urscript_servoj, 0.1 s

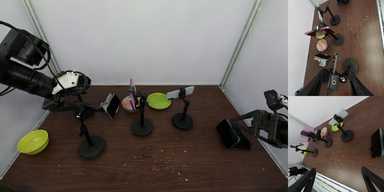R joints 23 30 49 -54 -11 35, 173 -294 252, 67 49 -56, 13 -82 -57, 94. L joints -28 72 83 -64 20 61, 247 208 291, 34 -57 -75, -92 -4 -38, 55. Camera -88 6 583, 77 0 -63, 0 -100 0
servoj([0.4070, 0.5251, 0.8547, -0.9385, -0.1911, 0.6172]) # right
rq_move(0) # right
servoj([-0.4870, 1.2596, 1.4550, -1.1238, 0.3497, 1.0595]) # left
rq_move(106) # left

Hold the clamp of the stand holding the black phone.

servoj([-0.3880, 1.2300, 1.4957, -1.2229, 0.4275, 1.2839]) # left
rq_move(108) # left
